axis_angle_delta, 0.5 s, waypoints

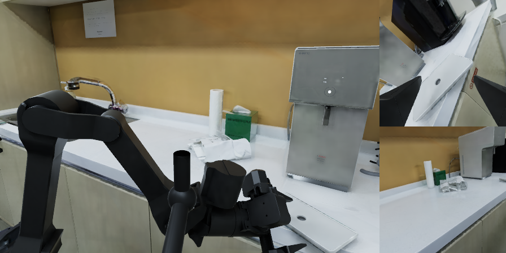R 326 -377 58, 72 -66 -23, -63 -48 -61, 81. Camera -128 -426 381, 81 51 -29, 54 -84 0

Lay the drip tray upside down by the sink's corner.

position: -0.9 -0.5 -1.4; rotation: 0.57 -0.81 -0.13 20.6; gripper: 8.3
